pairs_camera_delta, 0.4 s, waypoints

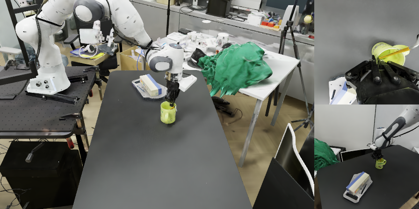R 84 -1 1381, -1 82 57, -55 47 -69, 6. Camera 876, 0 -82 -58

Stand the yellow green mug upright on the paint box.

position x=-27 y=-97 z=+4 rotation rx=+0.1 ry=+12.7 rz=+9.1 grip=-6
